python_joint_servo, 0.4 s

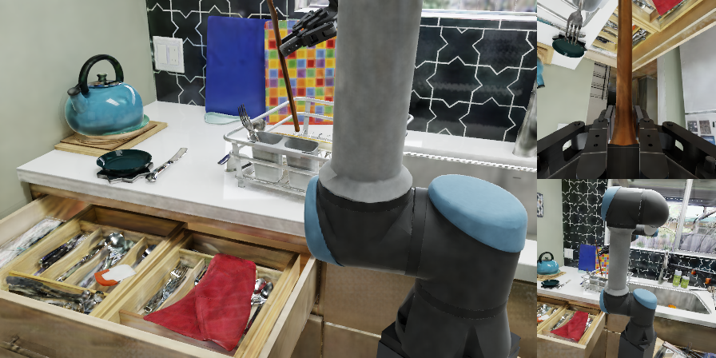R joints -238 -96 106 -63 -40 43, 447 -104 585, 45 73 -51, -87 50 -5, 21. Camera -221 538 749, 68 -60 -43, -66 -75 0
arm.servo_j([-4.154, -1.684, 1.852, -1.104, -0.695, 0.744])
arm.gripper.move(0.021)

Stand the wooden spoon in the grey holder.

arm.servo_j([-4.200, -1.595, 1.995, -1.270, -0.707, 0.652])
arm.gripper.move(0.000)
